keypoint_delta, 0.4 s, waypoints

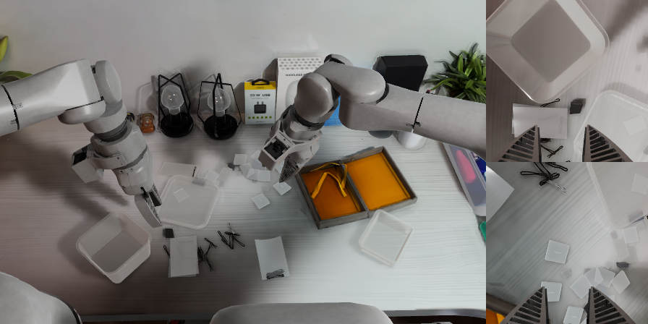R 67 779 663, -20 95 25, -71 -32 63, 44. L -192 768 538, 16 99 -2, -14 4 99, 48. Camera 891, -1 75 66, 100 1 0

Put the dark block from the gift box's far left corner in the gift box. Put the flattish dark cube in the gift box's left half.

R490460560596477528561517502 L495481511497498505495504514
